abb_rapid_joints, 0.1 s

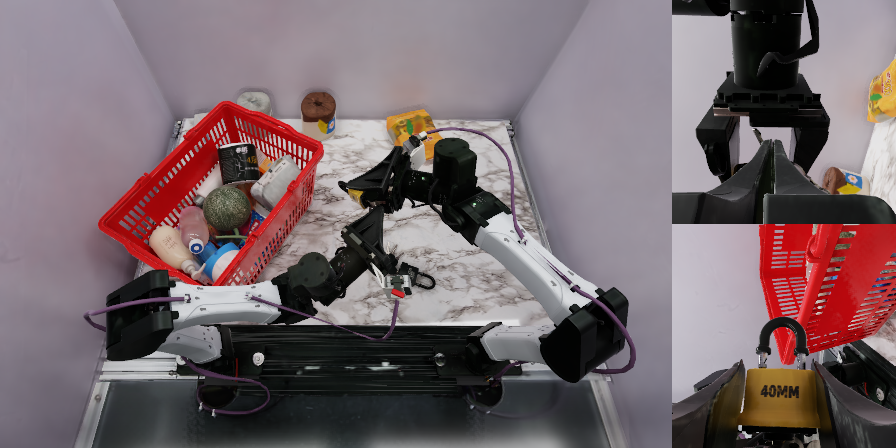R joints 28 75 65 -7 -36 72, 278 -10 319, 40 88 -24, 1 -27 -96, 47. L joints -73 77 41 49 -23 83, 215 -53 322, 64 -74 20, -3 -29 -96, 0. Camera -147 38 932, 49 -1 -87, 0 -100 1
T_ROB_R: MoveAbsJ [28.0,75.1,64.8,-7.1,-35.9,71.9], vmax, fine, tool0;
T_ROB_R: g_MoveTo 46.6;
T_ROB_L: MoveAbsJ [-73.3,76.8,40.6,49.4,-23.4,82.9], vmax, fine, tool0;
T_ROB_L: g_MoveTo 0.0;

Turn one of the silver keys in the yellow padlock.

T_ROB_R: g_MoveTo 0.1;
T_ROB_L: MoveAbsJ [-71.2,75.1,39.6,49.1,-21.0,82.6], vmax, fine, tool0;
